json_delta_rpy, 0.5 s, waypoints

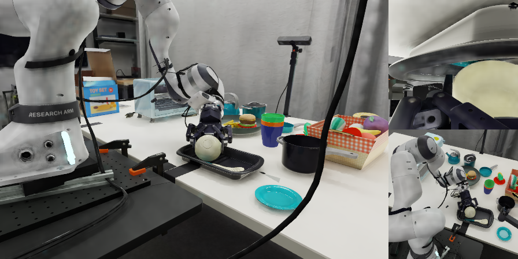R 362 -146 34, -67 -56 -49, 64 -76 0, 82. Camera -133 -615 296, 66 70 -28, 73 -68 0

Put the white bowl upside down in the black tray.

{"arm": {"position": {"x": -0.1, "y": 0.0, "z": 0.1}, "rotation": {"roll": 0.1, "pitch": 0.0, "yaw": -0.1}, "grip": 1.00}}
